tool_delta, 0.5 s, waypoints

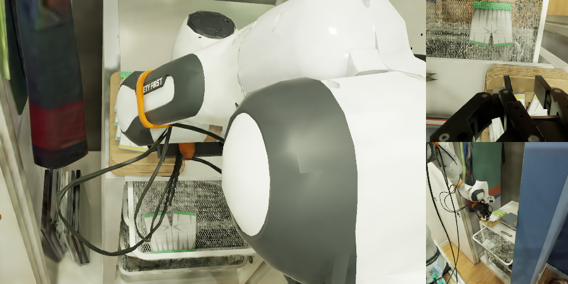R 78 774 504, -2 100 2, -98 -2 -20, 33. Camera 885, 17 81 57, 98 -20 0

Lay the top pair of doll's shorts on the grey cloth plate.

R443508497500503400501
